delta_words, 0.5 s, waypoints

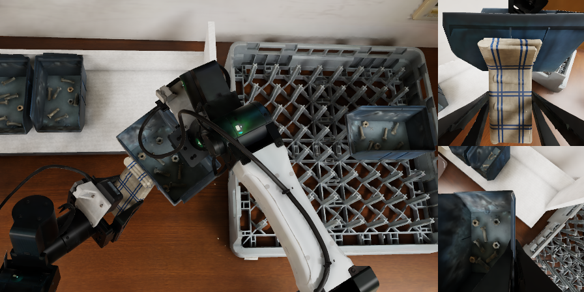R 13 717 265, -31 91 27, 75 5 66, 3. L -94 770 169, 68 37 63, 69 -3 -73, 61. Camera 953, 10 94 33, 99 -10 0

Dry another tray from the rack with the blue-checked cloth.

R left 2 near 2 tipnear 1 tipleft 1 close 3 L left 45 up 10 away 60 tipaway 2 cw 1 close 16
